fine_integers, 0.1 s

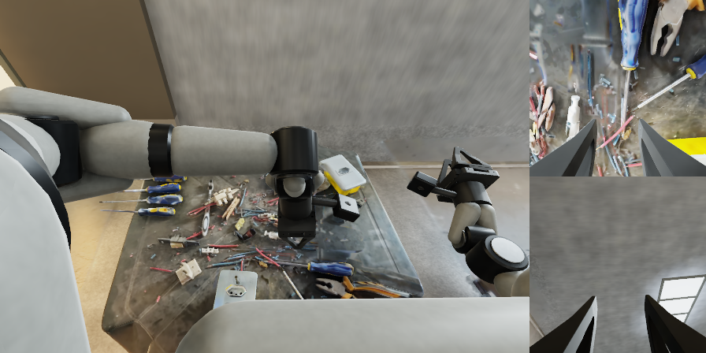R 498 -367 170, 98 -17 10, -10 0 99, 38. L 343 -6 92, -10 -10 -99, -99 8 9, 33. Base. Camera 63 61 567, 69 0 -72, -1 -100 -1
49794,-36685,16988,12180,10080,11380,3783,34333,-585,9204,20381,-22038,131,3307,0,0,0

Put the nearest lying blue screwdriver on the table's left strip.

49785,-36682,16999,12171,10067,11402,3840,32843,-4287,9081,20210,-22105,33,3368,0,0,-7
